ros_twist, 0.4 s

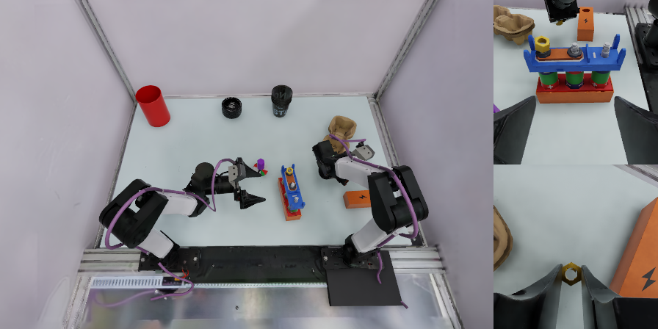R 300 -343 68, 37 -76 -54, -89 -46 4, 22. L 210 0 153, 11 -99 -4, -99 -11 1, 87. Camera -183 30 969, 51 1 -86, 0 -100 -2

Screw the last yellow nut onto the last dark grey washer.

right_twist: {linear: {x: -0.077, y: 0.225, z: 0.125}, angular: {x: 0.02, y: -0.02, z: 1.08}}
right_gripper: {position: 0.008}
left_twist: {linear: {x: 0.000, y: 0.000, z: 0.000}, angular: {x: 0.00, y: 0.00, z: 0.00}}
left_gripper: {position: 0.088}
